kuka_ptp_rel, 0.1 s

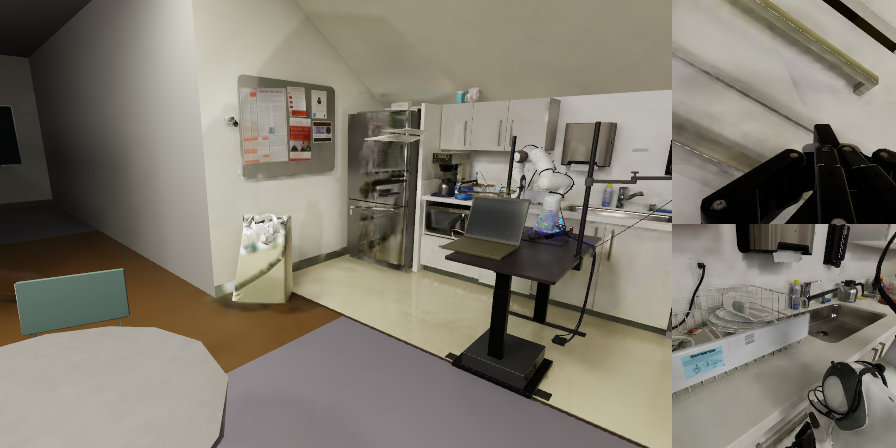R joints 62 42 -7 -120 -103 156 124, 362 439 -147, 58 6 -81, -45 85 -26, 0. Camera -3007 -694 587, 71 67 -23, 69 -73 0

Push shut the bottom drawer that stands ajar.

PTP_REL {A1 -1.09, A2 3.10, A3 -0.06, A4 2.72, A5 -1.30, A6 2.65, A7 -2.09}
GRIP(0.0)
